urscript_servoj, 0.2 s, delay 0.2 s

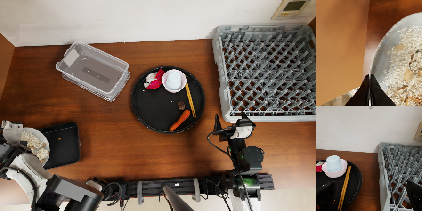R joints -3 1 1 -5 -5 -3, 244 -249 196, 100 3 -7, 3 -100 5, 94. L joints 61 76 47 -13 -9 63, 166 589 177, 23 71 -66, 12 -70 -71, 3. Camera 26 34 897, 36 -2 -93, -5 -100 0
servoj([-0.0589, 0.0105, 0.0182, -0.0884, -0.0870, -0.0497]) # right
rq_move(0) # right
servoj([1.0674, 1.3219, 0.8160, -0.2254, -0.1605, 1.1069]) # left
rq_move(247) # left

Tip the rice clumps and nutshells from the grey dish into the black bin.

servoj([0.8469, 1.1006, 0.5200, 0.0967, -0.5022, 1.1978]) # left
rq_move(255) # left
